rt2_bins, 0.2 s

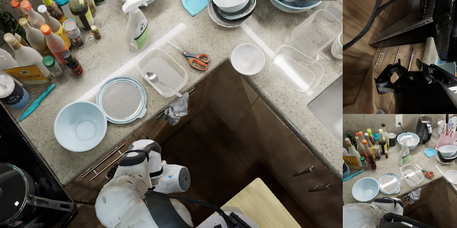R 449 58 -38, 51 51 -69, 65 31 70, 58. Camera 221 -22 1258, 22 -17 -96, -62 -78 0

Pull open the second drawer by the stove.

0 132 128 112 133 127 121 110
